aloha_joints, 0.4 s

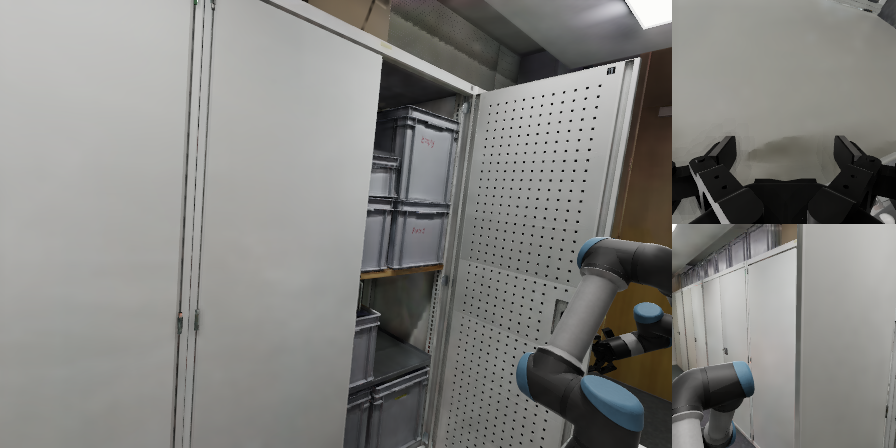R joints -279 -55 90 -75 -53 -63, 205 -518 103, 69 51 -51, -41 -30 -86, 85. Camera -177 979 644, 80 -59 -9, -59 -81 9
[-4.868, -0.964, 1.566, -1.304, -0.925, -1.098, 1.00]

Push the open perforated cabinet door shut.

[-4.867, -1.029, 1.660, -1.351, -0.939, -1.095, 1.00]
